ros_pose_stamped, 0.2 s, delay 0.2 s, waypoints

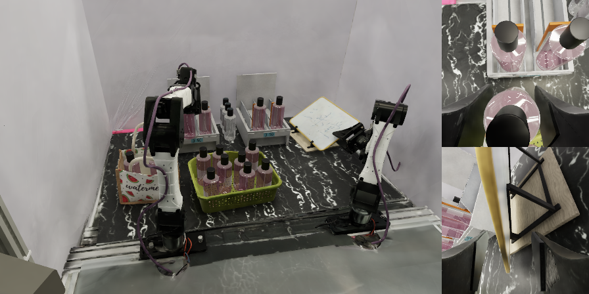R 419 -438 79, 98 18 -5, 5 -54 -84, 55. L 465 220 233, 85 0 -52, 0 -100 0, 50. Camera -653 264 776, 83 -14 -54, -16 -99 0
right_pose: {position: {x: 0.4194, y: -0.4383, z: 0.0794}, orientation: {x: -0.665, y: 0.288, z: -0.574, w: 0.381}}
right_gripper: {position: 0.0551}
left_pose: {position: {x: 0.4651, y: 0.2196, z: 0.2328}, orientation: {x: 0.872, y: -0.002, z: 0.489, w: 0.000}}
left_gripper: {position: 0.0503}

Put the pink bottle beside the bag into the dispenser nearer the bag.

right_pose: {position: {x: 0.4212, y: -0.4403, z: 0.0949}, orientation: {x: -0.654, y: 0.277, z: -0.592, w: 0.381}}
right_gripper: {position: 0.0556}
left_pose: {position: {x: 0.4651, y: 0.2199, z: 0.2332}, orientation: {x: 0.872, y: -0.001, z: 0.490, w: -0.002}}
left_gripper: {position: 0.0083}
